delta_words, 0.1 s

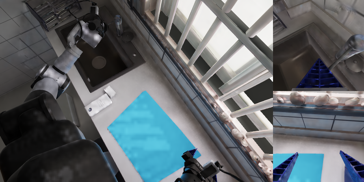R 301 793 -52, 62 59 52, 65 -1 -76, 103. L -216 841 706, 5 63 78, 100 0 -6, 0. Camera 978, 0 95 32, 100 0 0

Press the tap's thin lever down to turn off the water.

L left 1 down 14 near 5 tipnear 1
